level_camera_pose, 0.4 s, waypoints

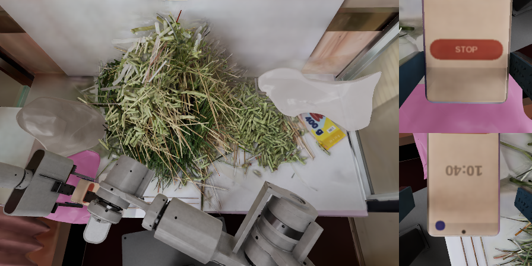R -302 651 32, -41 90 11, 25 0 97, 94. L -393 665 55, 28 96 -8, -25 -1 -97, 76. Base. Camera 776, -3 94 35, 100 3 0
R424663258459590511525500597094 L402666264528596492475499403076 B500500500

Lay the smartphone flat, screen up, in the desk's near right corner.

R424667258459590511525500597094 L402666264528596492475499403064
